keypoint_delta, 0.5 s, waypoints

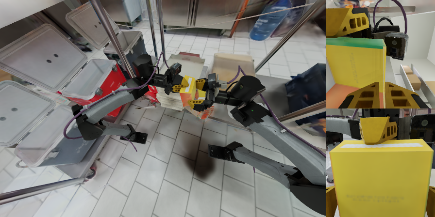R 99 344 258, -96 1 28, 28 1 96, 92. L 66 298 263, 94 -1 -33, -1 -100 -1, 2. Camera 716, -8 88 47, 100 10 0

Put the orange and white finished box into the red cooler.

R533505486501500503496502494 L499501499500504501500495501
